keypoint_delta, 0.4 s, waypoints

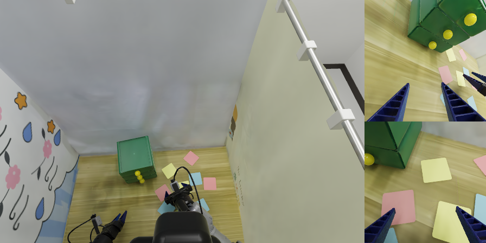R -41 1291 287, -36 68 64, 88 1 48, 97. L -312 1243 142, 25 50 83, 73 -66 18, 53. Camera 1368, 0 87 49, 100 0 0

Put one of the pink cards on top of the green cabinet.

R443527489500508479479506494 L500500500497503499503497501
